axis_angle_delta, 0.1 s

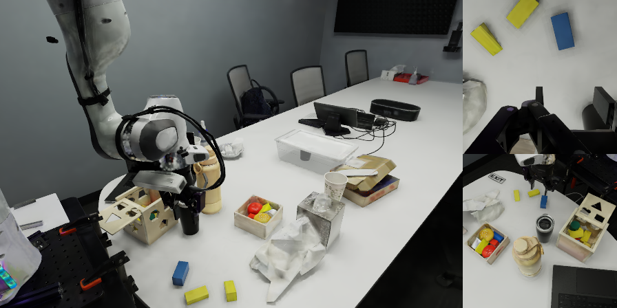R 403 -82 170, 1 -11 -99, -41 90 -11, 57. Camera 116 -632 675, 57 69 -45, 76 -65 -2

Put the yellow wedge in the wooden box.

position: 1.2 -3.4 -2.8; rotation: 0.31 -0.07 0.95 7.4; gripper: 5.7
